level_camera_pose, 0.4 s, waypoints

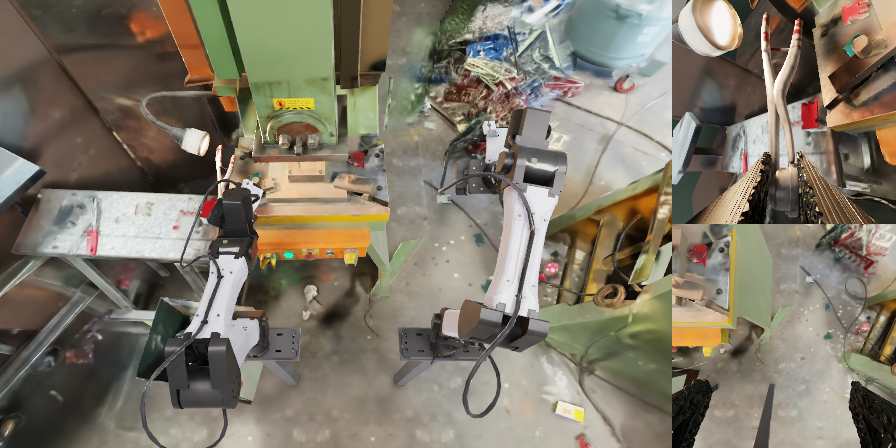R 297 663 466, 3 86 52, 100 -2 -1, 94. L -294 809 497, -47 49 73, 70 72 -4, 20. Camera 984, -2 88 48, 100 2 0
R574666366503586552600498499094 L426702374453549573570572496020

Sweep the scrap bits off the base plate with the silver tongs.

L418716378451556567581557511000
